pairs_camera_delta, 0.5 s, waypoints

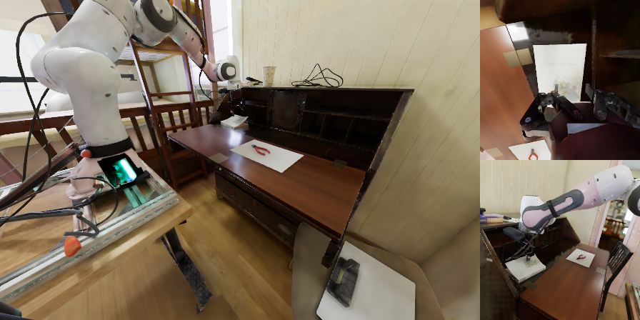R -19 -334 1032, 8 85 51, 82 -35 45, 70. Camera 290, -2 -87 -49

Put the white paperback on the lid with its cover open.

position x=+1 y=+25 z=+16 rotation rx=+1.2 ry=+0.8 rz=-1.1 grip=+1
